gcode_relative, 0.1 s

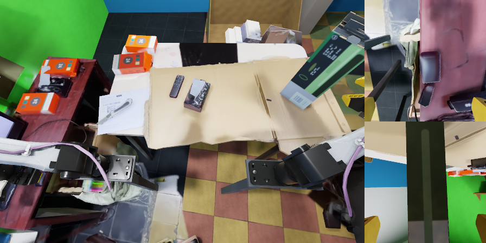R 304 -581 199, 61 62 -50, -71 71 1, 93. L -29 645 51, -7 -1 -100, 5 100 -1, 92. Camera -86 0 737, 42 5 -91, 4 -100 -4

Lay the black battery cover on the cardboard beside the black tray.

T1 G91 G1 X0.0 Y0.0 Z0.0 A0.0 B0.0 C0.0 S93.0
T2 G91 G1 X-0.8 Y0.9 Z-7.9 A0.1 B0.1 C0.2 S93.0
